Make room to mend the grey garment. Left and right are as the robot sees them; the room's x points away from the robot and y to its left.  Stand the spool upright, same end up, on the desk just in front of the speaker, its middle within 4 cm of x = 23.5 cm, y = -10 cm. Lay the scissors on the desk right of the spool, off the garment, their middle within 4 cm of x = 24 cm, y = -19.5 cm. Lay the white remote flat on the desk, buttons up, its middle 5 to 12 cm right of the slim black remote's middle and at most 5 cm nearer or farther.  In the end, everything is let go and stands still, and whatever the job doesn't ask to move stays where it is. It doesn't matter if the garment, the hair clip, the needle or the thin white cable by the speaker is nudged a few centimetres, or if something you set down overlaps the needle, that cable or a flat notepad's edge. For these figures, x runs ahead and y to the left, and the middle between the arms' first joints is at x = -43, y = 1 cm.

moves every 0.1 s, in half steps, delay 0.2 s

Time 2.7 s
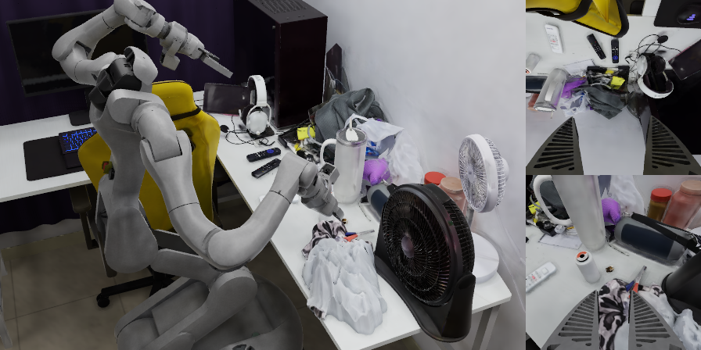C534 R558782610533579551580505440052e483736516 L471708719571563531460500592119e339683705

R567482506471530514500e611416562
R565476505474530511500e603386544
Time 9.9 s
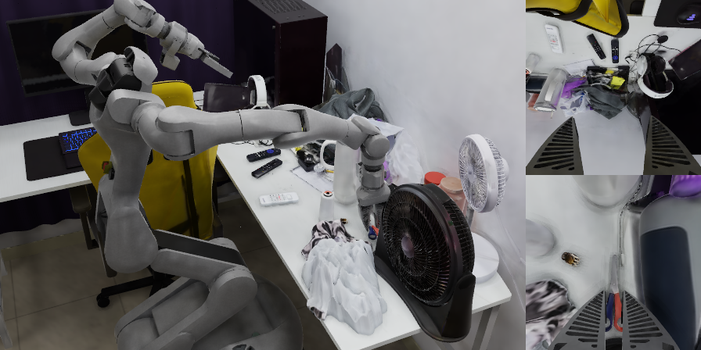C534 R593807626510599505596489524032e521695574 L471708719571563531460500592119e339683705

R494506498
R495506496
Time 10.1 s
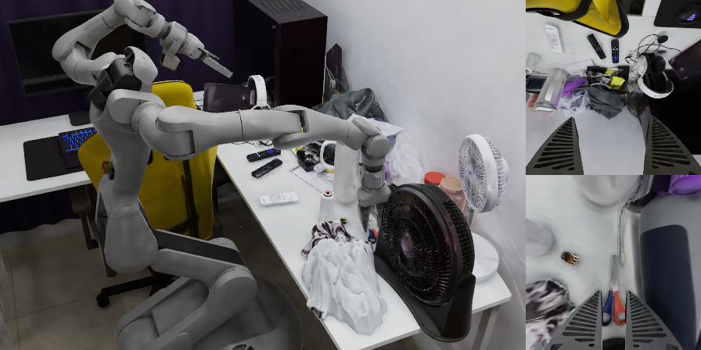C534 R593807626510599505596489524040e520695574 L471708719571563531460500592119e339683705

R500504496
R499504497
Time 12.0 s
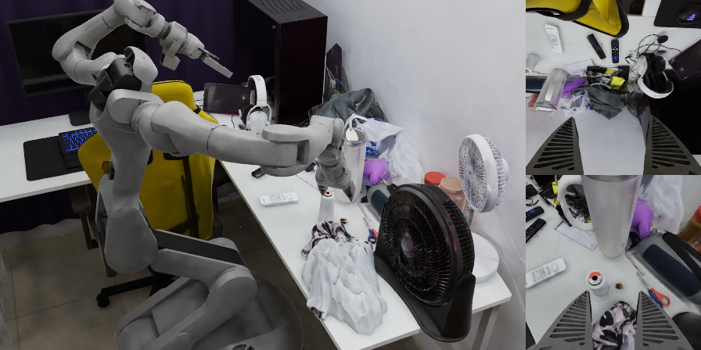C534 R561776629520585548594498465080e512679518 L471708719571563531460500592119e339683705

R476510505e493520491
R486508498e495514496
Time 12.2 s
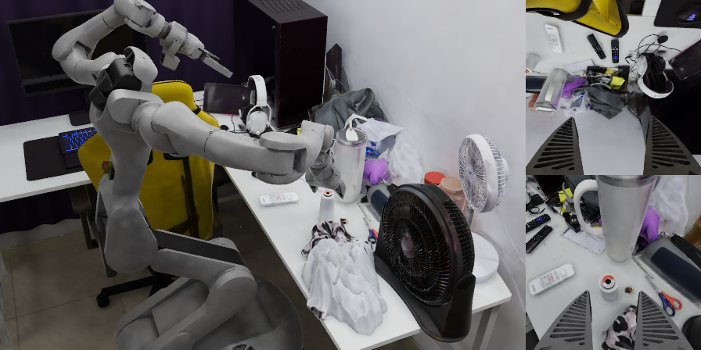C534 R556777632521583552593499463080e510681515 L471708719571563531460500592119e339683705

R493508495
R495506496
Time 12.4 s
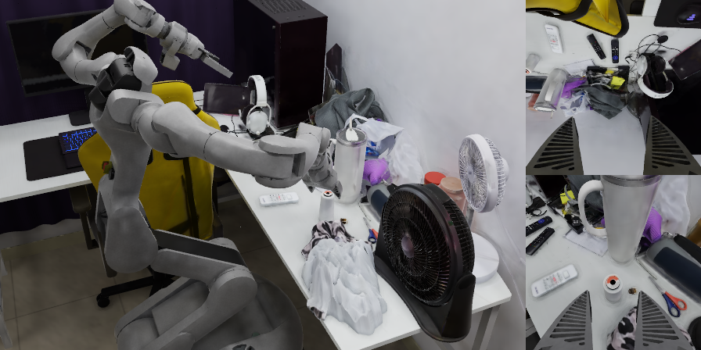C534 R554777633521582553593500463080e509683515 L471708719571563531460500592119e339683705

R495504496
R495504496
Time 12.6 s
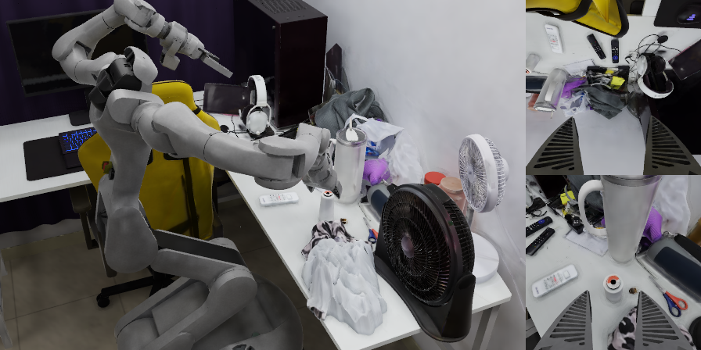C534 R554777633521582553593500462080e509683515 L471708719571563531460500592119e339683705

R495504496
R497502497
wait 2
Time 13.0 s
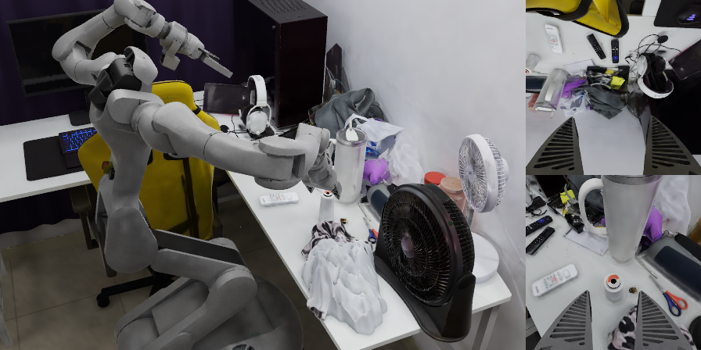C534 R554778633521582553593500463080e509683514 L471708719571563531460500592119e339683705

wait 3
R503512508
R507526516
R510546528
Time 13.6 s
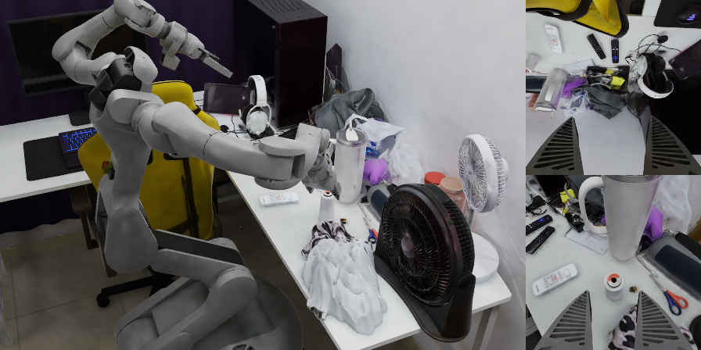C534 R554778633521583552593500463080e509683515 L471708719571563531460500592119e339683705

R514560536
R512556535
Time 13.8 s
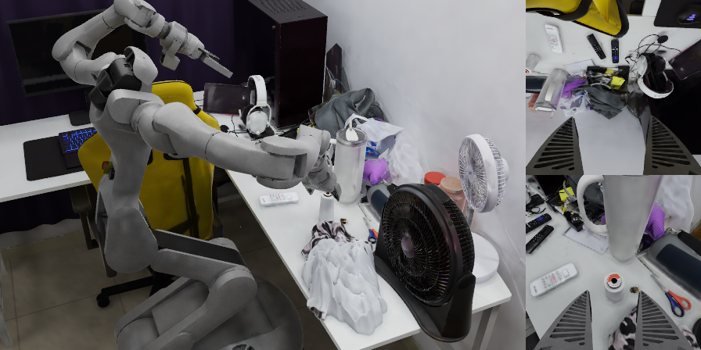C534 R554781634521583552593501462080e511684517 L471708719571563531460500592119e339683705

R508548529
R506534522499498497485
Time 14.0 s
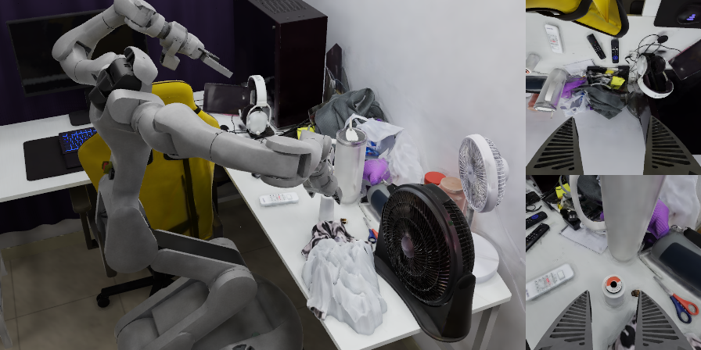C534 R556787638521583552593501462080e513686520 L471708719571563531460500592119e339683705

R508522518499500497485
R506508511501500498460e501516507
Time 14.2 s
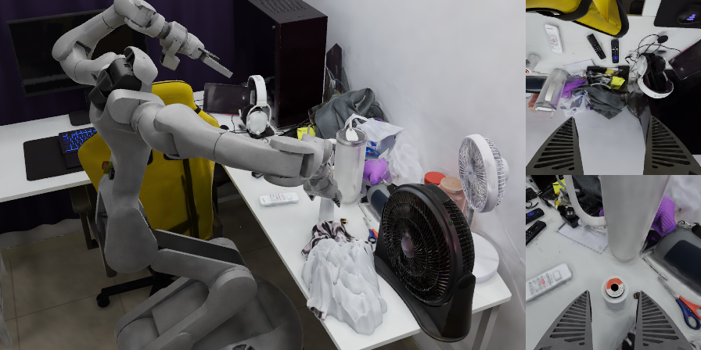C534 R556791640521583552593500462077e514688523 L471708719571563531460500592119e339683705

R504500506502500501460e498512499
R501498498500500500460
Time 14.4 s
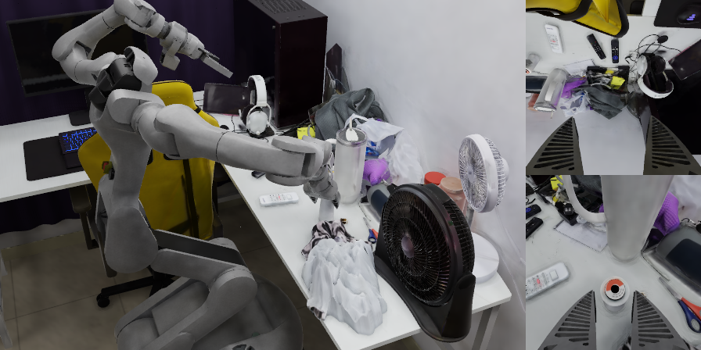C534 R557793641521583551593500463056e515689524 L471708719571563531460500592119e339683705

R501496498500500500460
R504480502500500500460
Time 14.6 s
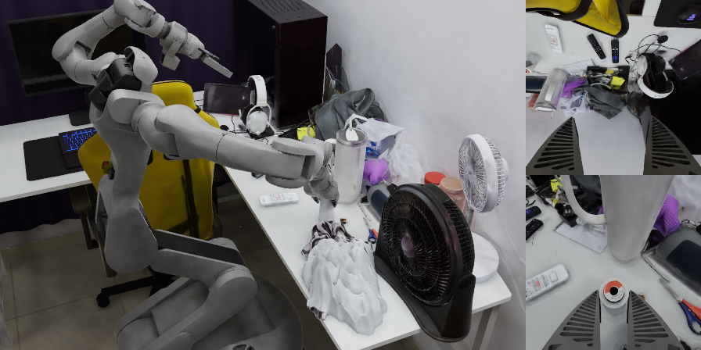C534 R557793641521583552593500462047e515690524 L471708719571563531460500592119e339683705

R509464506500500500460
R513452512
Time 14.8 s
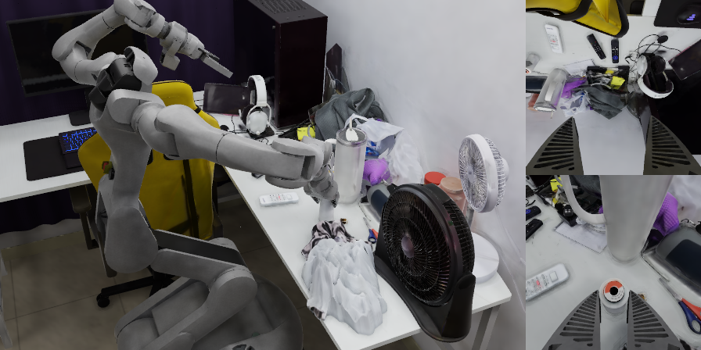C534 R557793641521583551593500462047e515690524 L471708719571563531460500592119e339683705

R516448515
R511466511
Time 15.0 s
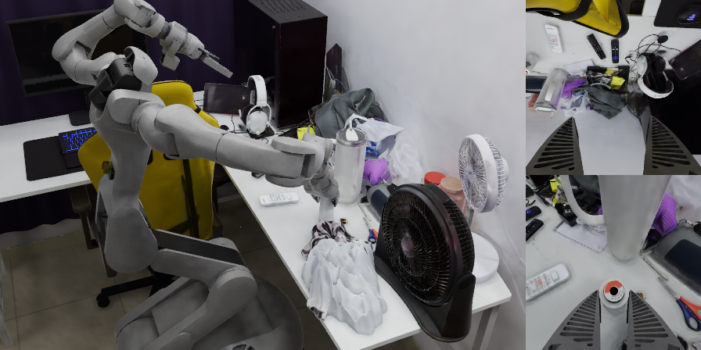C534 R557790640521584551592500462047e515688524 L471708719571563531460500592119e339683705

R507480509
R504490506
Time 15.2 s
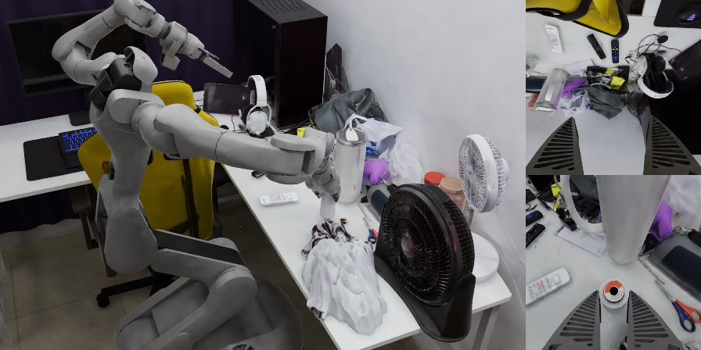C534 R558787641521584551592500462047e515687524 L471708719571563531460500592119e339683705

R503490508
R503490508
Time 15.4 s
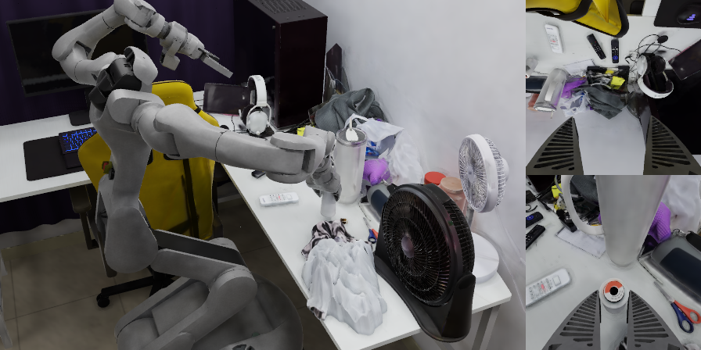C534 R558786641521584551592500462047e515687524 L471708719571563531460500592119e339683705

R504490506
R504492506
R503494503
hold
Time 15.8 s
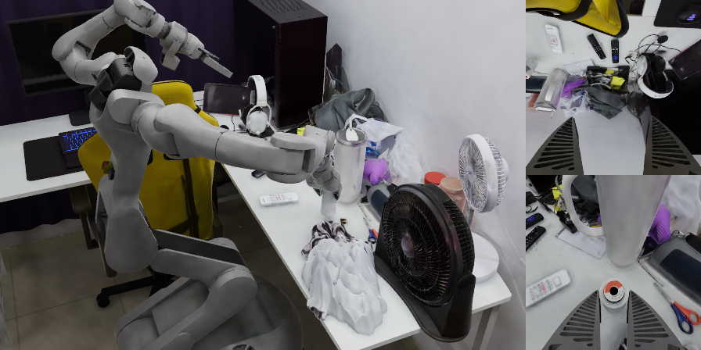C534 R558786642521583551593500462047e515686525 L471708719571563531460500592119e339683705

hold
hold
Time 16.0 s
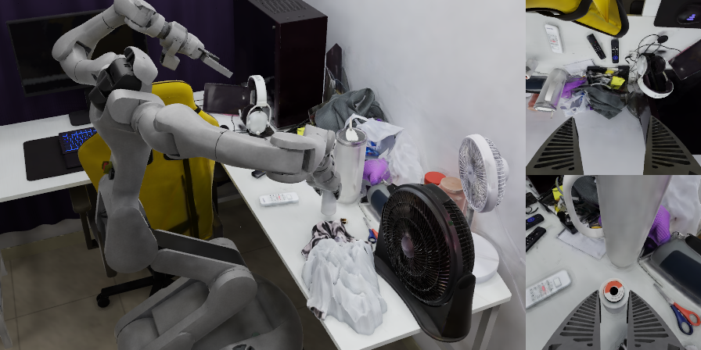C534 R558785642521583551593500462047e516686525 L471708719571563531460500592119e339683705

hold
R516500504
R531500508
R560500516
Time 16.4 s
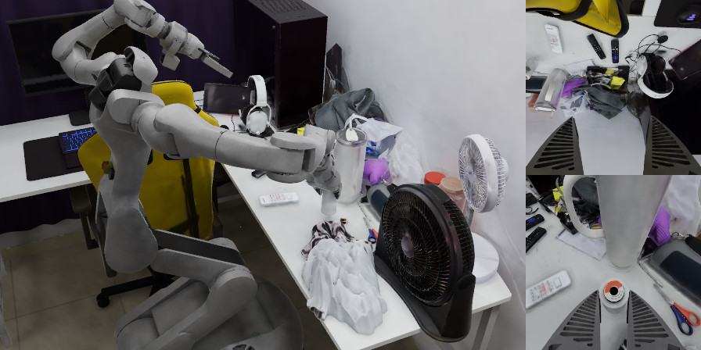C534 R559785642521583552593500462047e516686525 L471708719571563531460500592119e339683705

R578502521
R582514522501498498490
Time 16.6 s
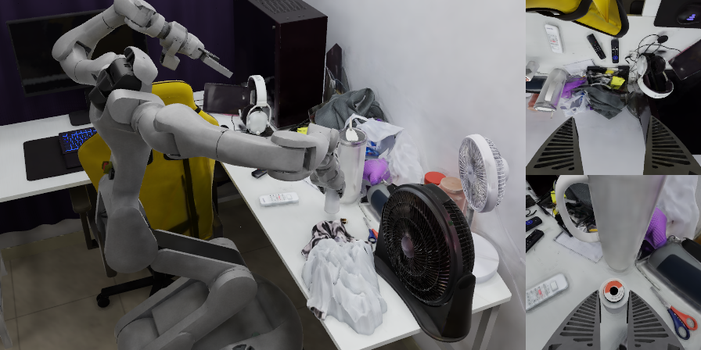C534 R563784644521583552593500462047e517686527 L471708719571563531460500592119e339683705

R574526519e515530549
R548534515e509536536
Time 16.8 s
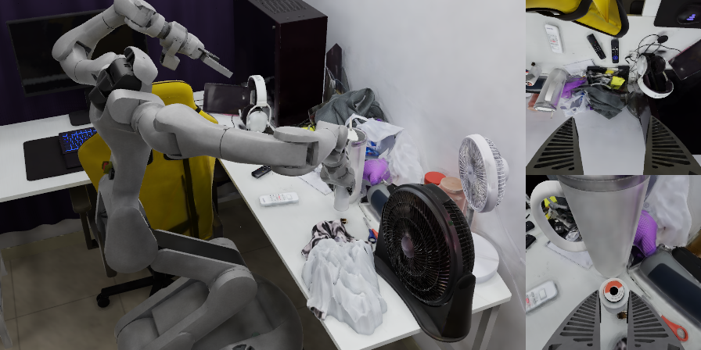C534 R571784646521583552593500463046e519686531 L471708719571563531460500592119e339683705

R518550503
R501548498
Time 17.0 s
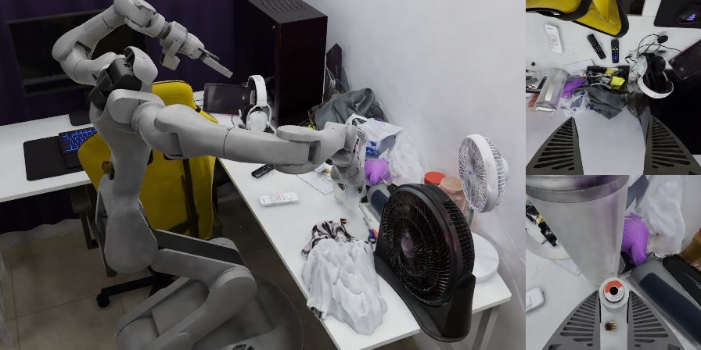C534 R579785648522582553593499463046e520688535 L471708719571563531460500592119e339683705

R499532502
R497520501499500502528
